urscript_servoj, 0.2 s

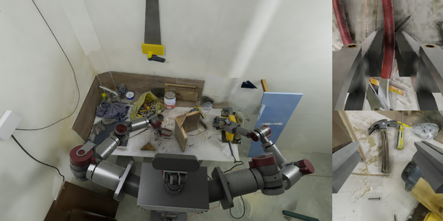R joints 115 -34 -106 -97 67 52 -4, 501 -334 224, 62 44 -65, 57 -82 0, 59. L joints 23 96 10 -27 -91 54 62, 473 124 23, 9 -14 -99, -92 36 -14, 13. Camera -183 17 1441, 53 4 -85, 6 -100 -1
servoj([2.0017, -0.5848, -1.8587, -1.6944, 1.1763, 0.9139, -0.0664]) # right
rq_move(73) # right
servoj([0.3932, 1.6717, 0.1787, -0.4738, -1.5860, 0.9350, 1.0825]) # left
rq_move(216) # left

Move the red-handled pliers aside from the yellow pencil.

servoj([1.9960, -0.5862, -1.8591, -1.6910, 1.1688, 0.9056, -0.0630]) # right
rq_move(69) # right
servoj([0.3731, 1.6265, 0.1805, -0.5803, -1.5508, 0.9429, 1.0053]) # left
rq_move(255) # left
